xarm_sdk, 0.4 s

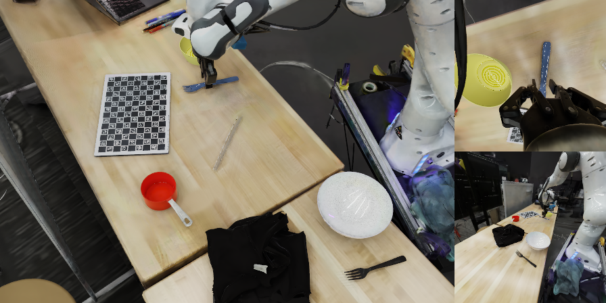R 472 -368 19, 0 0 -100, -2 100 0, 40. Camera 681 569 1030, -16 -55 -82, -96 28 0
arm.set_servo_cartesian([471.7, -368.2, 19.0, -179.9, 0.0, -178.6])
arm.set_gripper_position(390)

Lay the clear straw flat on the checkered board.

arm.set_servo_cartesian([465.8, -273.9, 70.5, -180.0, -0.1, -155.5])
arm.set_gripper_position(383)
